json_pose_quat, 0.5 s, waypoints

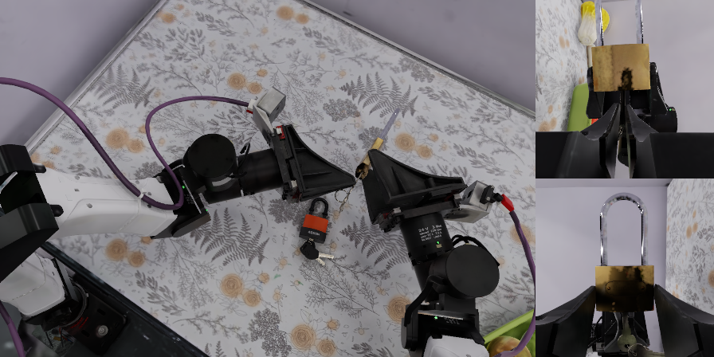R 412 -11 197, 71 71 0, 0 -1 -100, 57. L 374 17 197, 73 -69 0, -5 -5 100, 7. Camera 139 -6 762, 29 19 -94, 54 -84 0
{"right": {"position": [0.412, -0.011, 0.197], "rotation": [0.651, -0.655, 0.270, -0.273], "gripper": 0.057}, "left": {"position": [0.374, 0.017, 0.197], "rotation": [0.638, 0.659, 0.257, 0.303], "gripper": 0.007}}

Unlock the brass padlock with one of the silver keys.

{"right": {"gripper": 0.016}, "left": {"position": [0.379, 0.017, 0.191], "rotation": [0.634, 0.665, 0.259, 0.298], "gripper": 0.000}}
